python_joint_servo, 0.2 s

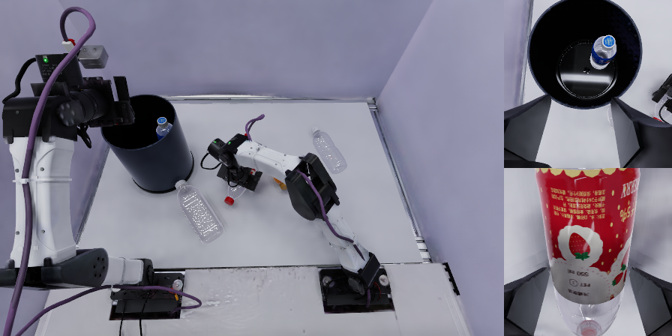R joints 48 138 116 -63 19 74, 336 35 22, 30 -16 -94, -45 -89 1, 87. L joints 1 82 111 -66 -1 0, 338 323 383, 79 4 -61, 6 -100 0, 65. Camera -110 9 856, 52 -2 -85, -2 -100 1
right.servo_j([0.842, 2.413, 2.020, -1.094, 0.339, 1.289])
right.gripper.move(0.087)
left.servo_j([0.019, 1.430, 1.930, -1.159, -0.025, -0.007])
left.gripper.move(0.065)

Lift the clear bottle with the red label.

right.servo_j([0.843, 2.410, 2.023, -1.094, 0.338, 1.288])
left.servo_j([0.019, 1.430, 1.930, -1.157, -0.025, -0.006])
left.gripper.move(0.066)
